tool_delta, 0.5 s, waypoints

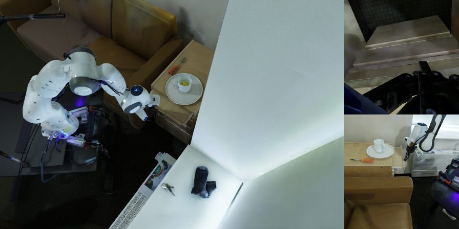R -132 1356 728, 21 97 15, -64 2 76, 0. Camera 1354, -1 89 46, 100 1 0

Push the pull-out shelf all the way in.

R432518526494486487500
